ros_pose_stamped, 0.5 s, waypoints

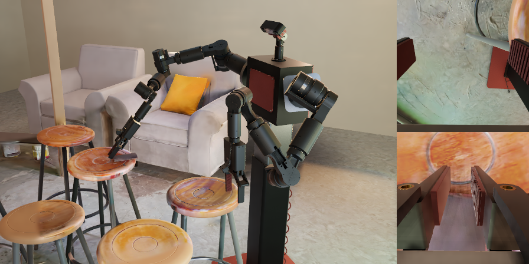R 698 -262 791, 60 -8 -79, -7 -100 5, 21. L 366 481 873, -3 2 -100, 3 -100 -2, 86. Camera 944 1676 1605, -32 -88 -34, -94 34 0
right_pose: {position: {x: 0.6978, y: -0.2617, z: 0.7906}, orientation: {x: 0.947, y: -0.026, z: 0.319, w: 0.035}}
right_gripper: {position: 0.0212}
left_pose: {position: {x: 0.3656, y: 0.4808, z: 0.8727}, orientation: {x: -1.000, y: -0.018, z: 0.014, w: 0.010}}
left_gripper: {position: 0.0856}

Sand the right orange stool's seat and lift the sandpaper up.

right_pose: {position: {x: 0.6755, y: -0.2563, z: 0.8302}, orientation: {x: 0.889, y: -0.036, z: 0.456, w: 0.037}}
right_gripper: {position: 0.0735}
left_pose: {position: {x: 0.3654, y: 0.4811, z: 0.8728}, orientation: {x: -1.000, y: -0.018, z: 0.014, w: 0.009}}
